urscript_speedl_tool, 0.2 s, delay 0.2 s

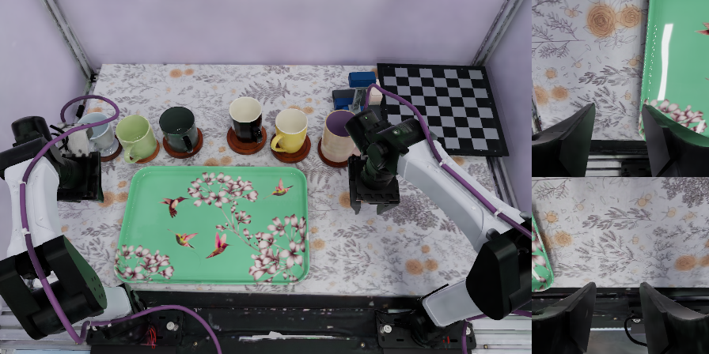R 197 805 399, 1 98 19, 100 -1 -2, 43. L -405 806 433, 1 91 41, 100 -1 -1, 43. Camera 948, -2 86 51, 100 2 0

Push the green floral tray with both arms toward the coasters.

speedl(in_tool([0.000, 0.000, 0.000, 0.00, 0.00, 0.00]), a=5) # right
rq_move(129) # right
speedl(in_tool([-0.002, 0.000, -0.001, -0.01, 0.00, 0.00]), a=5) # left
rq_move(129) # left
